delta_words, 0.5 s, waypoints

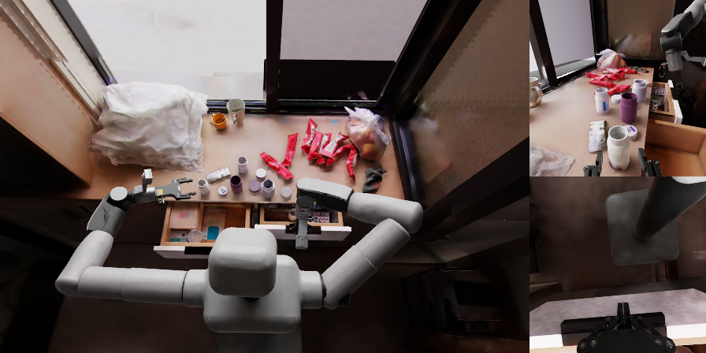R 142 1146 319, 0 96 -30, -99 5 14, 0. L -308 1050 498, 92 26 31, 32 0 -95, 56. Camera 1298, 0 89 46, 100 0 0

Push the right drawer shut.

R up 1 away 35 tipaway 5 ccw 1 L near 1 tipaway 0 open 1
